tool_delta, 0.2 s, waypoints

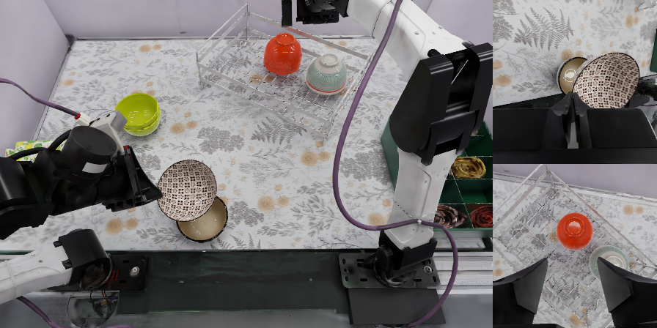R 123 467 661, -21 61 76, 97 6 21, 73. L -172 533 250, 38 73 56, 89 -46 -1, 2. Camera 706, 0 87 50, 100 0 0

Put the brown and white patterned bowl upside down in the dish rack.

R484491463520508532501 L548558501468504477498
